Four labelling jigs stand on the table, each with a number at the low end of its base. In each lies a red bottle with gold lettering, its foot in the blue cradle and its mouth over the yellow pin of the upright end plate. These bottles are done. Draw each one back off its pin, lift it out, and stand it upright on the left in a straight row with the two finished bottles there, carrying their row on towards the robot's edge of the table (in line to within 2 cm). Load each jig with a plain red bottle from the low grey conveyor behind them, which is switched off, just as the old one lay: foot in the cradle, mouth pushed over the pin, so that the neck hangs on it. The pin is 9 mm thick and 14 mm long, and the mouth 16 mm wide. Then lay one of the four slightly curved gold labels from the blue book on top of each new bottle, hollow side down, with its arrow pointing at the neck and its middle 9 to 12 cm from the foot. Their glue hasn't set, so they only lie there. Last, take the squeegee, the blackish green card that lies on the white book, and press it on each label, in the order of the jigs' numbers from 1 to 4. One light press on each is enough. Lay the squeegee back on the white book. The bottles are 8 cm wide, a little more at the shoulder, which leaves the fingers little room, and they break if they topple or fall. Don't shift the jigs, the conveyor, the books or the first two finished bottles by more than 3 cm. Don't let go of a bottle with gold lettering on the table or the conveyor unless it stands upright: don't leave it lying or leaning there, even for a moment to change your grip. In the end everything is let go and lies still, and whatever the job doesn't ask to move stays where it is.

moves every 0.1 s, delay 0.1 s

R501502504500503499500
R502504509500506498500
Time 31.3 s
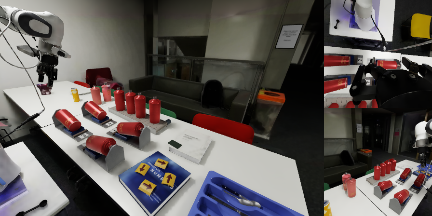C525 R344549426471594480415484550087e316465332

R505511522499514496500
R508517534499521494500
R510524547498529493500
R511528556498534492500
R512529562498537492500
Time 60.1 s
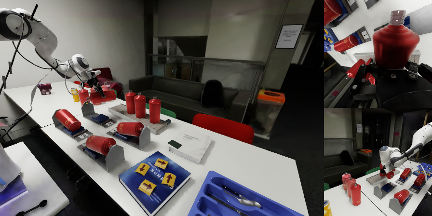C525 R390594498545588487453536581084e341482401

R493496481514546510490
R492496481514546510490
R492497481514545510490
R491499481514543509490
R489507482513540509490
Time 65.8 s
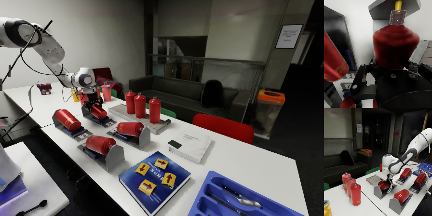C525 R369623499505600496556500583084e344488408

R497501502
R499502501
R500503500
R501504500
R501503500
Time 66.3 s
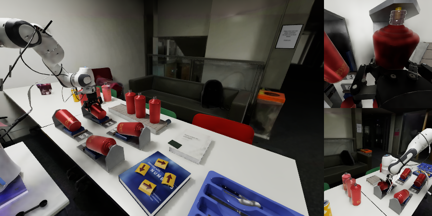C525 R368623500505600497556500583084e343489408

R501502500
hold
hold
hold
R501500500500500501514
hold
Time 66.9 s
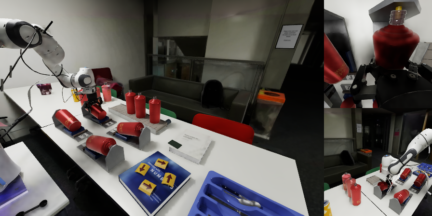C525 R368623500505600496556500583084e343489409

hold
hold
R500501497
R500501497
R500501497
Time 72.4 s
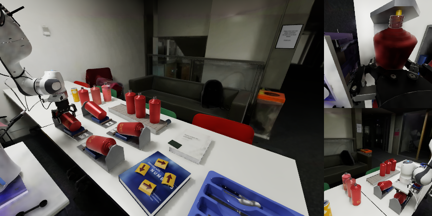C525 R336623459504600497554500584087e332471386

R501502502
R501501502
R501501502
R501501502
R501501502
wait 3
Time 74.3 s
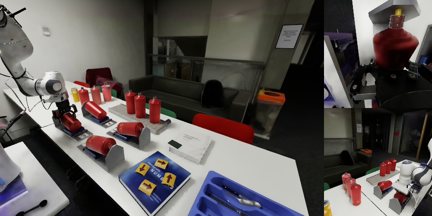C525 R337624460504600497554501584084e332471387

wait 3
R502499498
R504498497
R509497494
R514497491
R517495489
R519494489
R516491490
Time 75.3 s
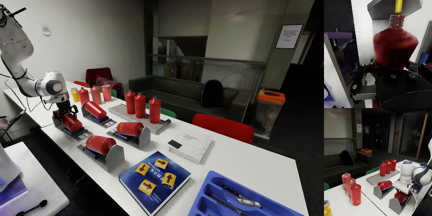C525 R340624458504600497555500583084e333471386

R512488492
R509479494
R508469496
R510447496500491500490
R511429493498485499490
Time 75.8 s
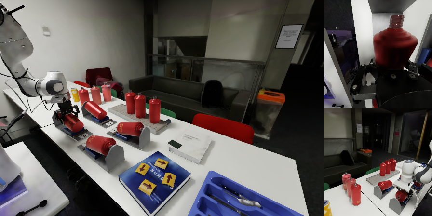C525 R343622456505600497554500584084e333469383

R509419495496475497490
R505415499494467495490
R498424506492459494490
R493434514490454492490
R485449523488450492490
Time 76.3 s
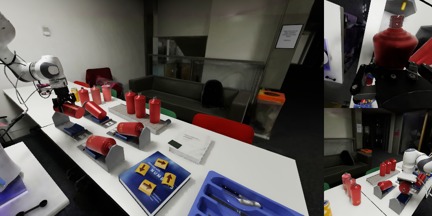C525 R346601455511599493528503596084e330464366

R481461531486448491490
R477470538485447490490
R475476543483446490490
R474480547482446490490
R474483548481446489490
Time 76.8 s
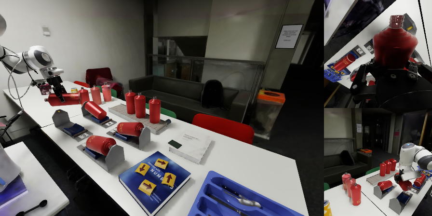C525 R339587464531595492460520589084e327464367

R474484549479447488490
R474485549478448487490
R473487550477448486490
R473488551476449485490
R473490550475450483490
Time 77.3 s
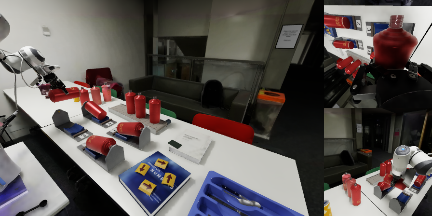C525 R330583480549587498420546538084e324468379

R472492550474451482490
R472494550474452481490
R471495550473452480490
R472498550473454479490
R472500550472455477490
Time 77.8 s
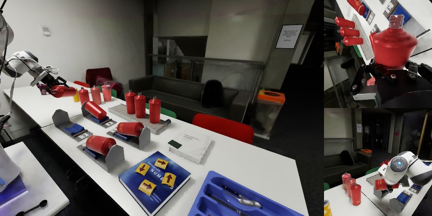C525 R322583494564576510427565477084e321474392

R472504550472457475490
R471508550472458473490
R470513550472459471490
R470516550473460469490
R471519551474462468490
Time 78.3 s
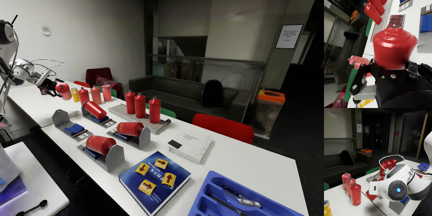C525 R313587511574561528477563426084e315484404

R473520551474463467490
R478523549476466467490
R483526547478468468490
R490531543480472470490
R494535541482474473490
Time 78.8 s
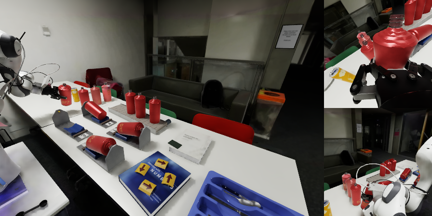C525 R303599528574542552543530415084e308499415

R500534535486480478490
R503531530489485482490
R503521523493490487490
R501513518495493490490
R499503514497496494490
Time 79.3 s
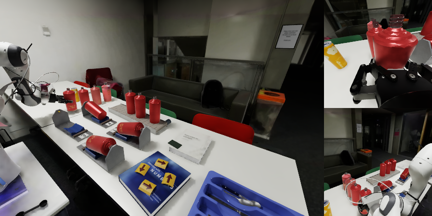C525 R304613536570534563565505424084e306509420

R498497511498498496490
R498493510499499497490
R498493509
R499494508
R500495508
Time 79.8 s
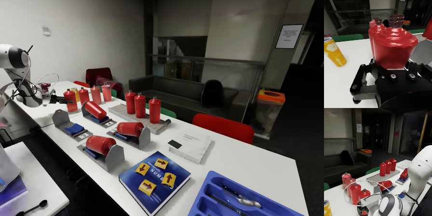C525 R304614538569533564567502426084e305511421

R501496506
R501498504
hold
hold
hold
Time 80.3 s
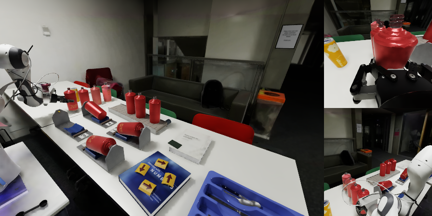C525 R304613540570532564568500426084e305512422

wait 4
R501502500
R502505500501501499490
R502505500
R502507501
R502508501502500499490
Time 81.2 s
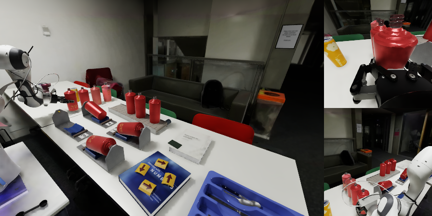C525 R304614540570532564568499426084e305513422

R502507502
R501507502
R500508502
R500506502
R500506502
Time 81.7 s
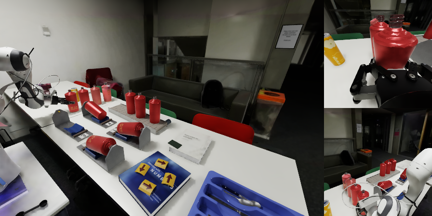C525 R304617540570532564568498426084e304515423

R500508501
R500508500
R500508500
R500508499
R500508499
R501508499
R501508499
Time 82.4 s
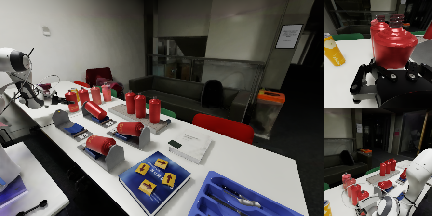C525 R304617540570531564568499426084e304516423

R501508499
R500500500
hold
hold
hold
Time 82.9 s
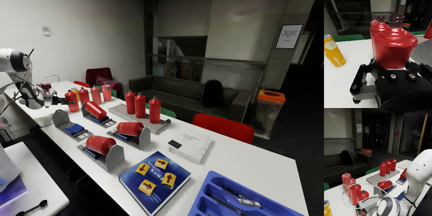C525 R304617541570530565568500426084e304516423

R500500500500500500514
hold
hold
hold
hold
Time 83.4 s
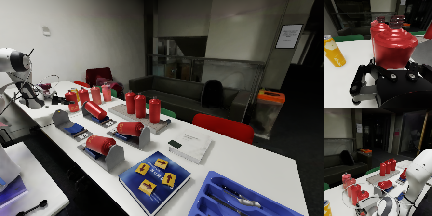C525 R304616541570530565568500426087e303516423

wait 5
R499501497
R498500495
R495498492
R492496488
R488494484
R484492480
R475486470
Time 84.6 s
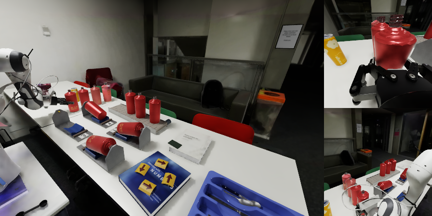C525 R302617540570529565568500427087e302516422

R468481461
R464475452
R463470446
R477464442
R492460440
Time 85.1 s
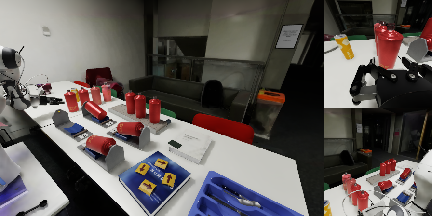C525 R288611529569528566569500428087e298510418

R516454441498502501500
R534449441498503501500
R556449448498506502500
R570452454498508502500
R585461466498512503500
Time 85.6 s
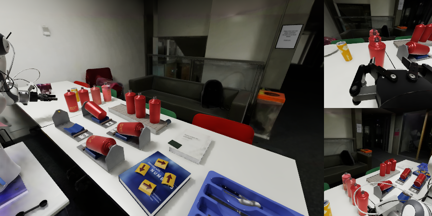C525 R292597514571527564567500426087e300494408

R593471477498515503500
R599483489498518504500
R600492497498519504500
R600498503498520505500
R598502505497521505500
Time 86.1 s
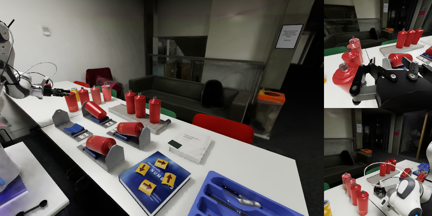C525 R327587509583526549550500414087e312484403

R595502509498521505500
R593503513497521505500
R591506516497521505500
R591511518497522505500
R590515519498521505500
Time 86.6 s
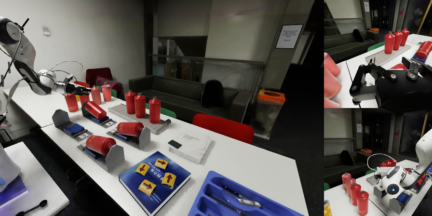C525 R362585510592528527528501404087e321485407

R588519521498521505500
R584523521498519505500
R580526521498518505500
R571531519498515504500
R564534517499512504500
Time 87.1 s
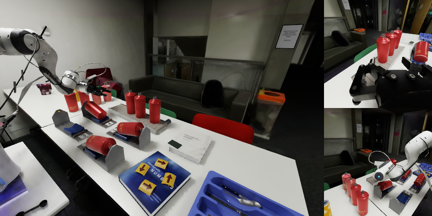C525 R401589514596529500500501400087e332498417

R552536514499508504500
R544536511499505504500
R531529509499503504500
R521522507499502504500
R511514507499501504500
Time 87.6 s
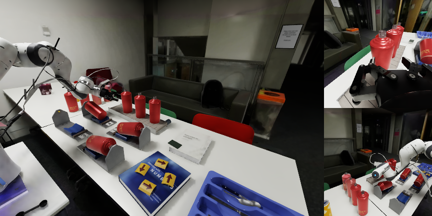C525 R419599515595529492491501400087e339510424

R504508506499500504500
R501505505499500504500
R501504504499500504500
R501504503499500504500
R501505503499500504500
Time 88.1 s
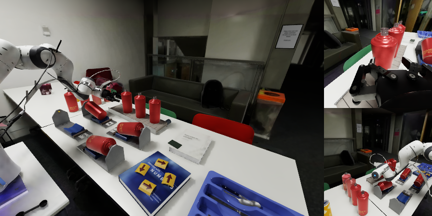C525 R422601516595529492491500400087e341513425

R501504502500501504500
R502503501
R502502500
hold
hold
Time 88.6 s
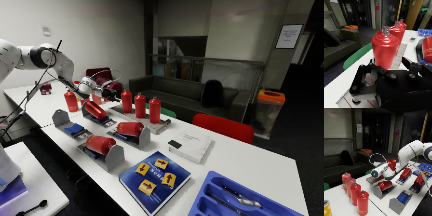C525 R422602516594533491490500400087e341513425

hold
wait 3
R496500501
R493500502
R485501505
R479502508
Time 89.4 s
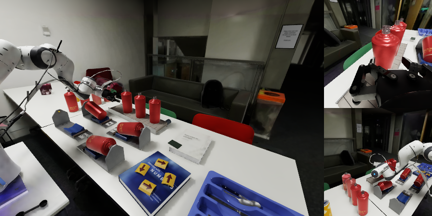C525 R422602517594533491490500400087e341514425

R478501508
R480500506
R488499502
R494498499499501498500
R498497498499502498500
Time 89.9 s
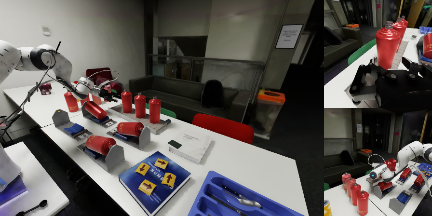C525 R415603520594534493492501400087e339515426

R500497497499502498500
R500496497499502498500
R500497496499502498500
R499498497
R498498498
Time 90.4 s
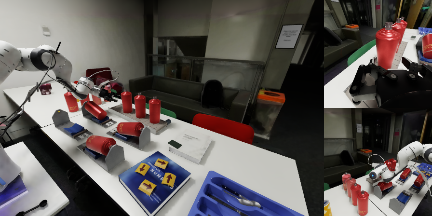C525 R416603520594533492491500400087e339516426

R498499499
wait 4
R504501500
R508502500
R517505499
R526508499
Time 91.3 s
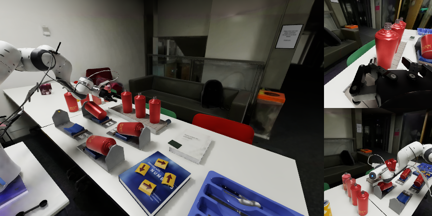C525 R415603519594533491490500400087e339516426

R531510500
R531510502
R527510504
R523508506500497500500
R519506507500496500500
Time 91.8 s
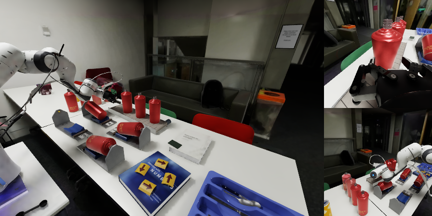C525 R423606517594533488487499401087e342518426

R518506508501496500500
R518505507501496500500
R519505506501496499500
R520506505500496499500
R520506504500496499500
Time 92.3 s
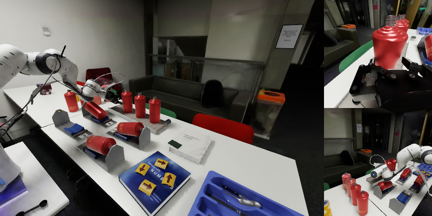C525 R428607517594533488488499401087e344521427

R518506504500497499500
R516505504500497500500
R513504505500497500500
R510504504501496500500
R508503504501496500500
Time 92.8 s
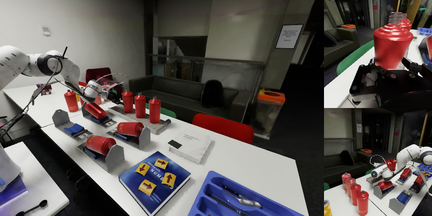C525 R432608517594533488488499401087e345522427

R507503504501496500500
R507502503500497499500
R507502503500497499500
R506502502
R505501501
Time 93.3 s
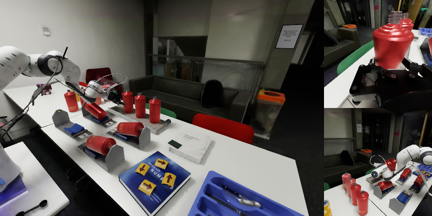C525 R433609518594533490489499401087e346523427

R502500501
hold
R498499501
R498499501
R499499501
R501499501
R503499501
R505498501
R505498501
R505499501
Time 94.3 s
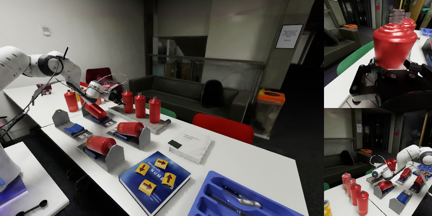C525 R435609518594532491491499400087e347523427

R504499501
R503499501
R503499501
R502499501
R502499501
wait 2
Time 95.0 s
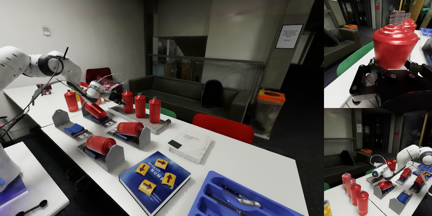C525 R436609518594532491491499400087e347523427

hold
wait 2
R500501500500500500460
R500501500500500500460
R500501500500500500460
R500501500500500500460
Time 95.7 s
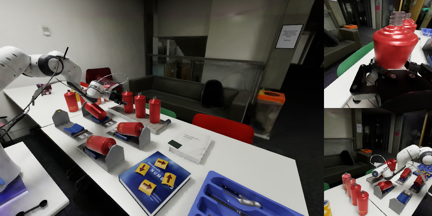C525 R436609518594532491491500400084e347523427

R500501500500500500460
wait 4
R499495500
R498490500
R491476499501501501490
R484461498503502501490
R474451493508505503490
R465445485512509505490
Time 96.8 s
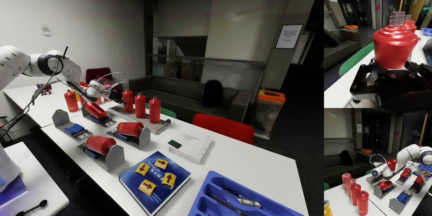C525 R435606520594532492491502400084e346521426

R459451472518515507490
R456459461522520509490
R455470452527524511490
R456477447531527512490
R457481444533528513490
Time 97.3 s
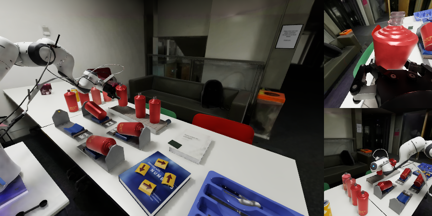C525 R423594516589544486472528408084e343508422

R457482442534529513490
R457483442535530513490
R457484443535531512490
R458486443534532512490
R458487444533533511490
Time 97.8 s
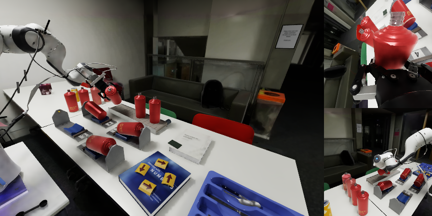C525 R409591503576563480439557446084e341493412

R458489445531535511490
R458490445529537510490
R458490446528538510490
R458491447527539509490
R458491447527539509490
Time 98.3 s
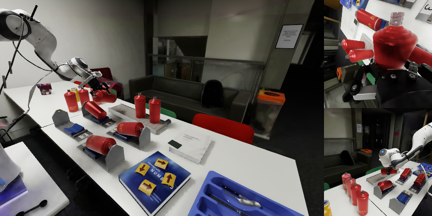C525 R396591490559578478421561504084e339481401

R458491447526540509490
R458492447525541508490
R459493446523541508490
R459495447521542508490
R460497447520543508490
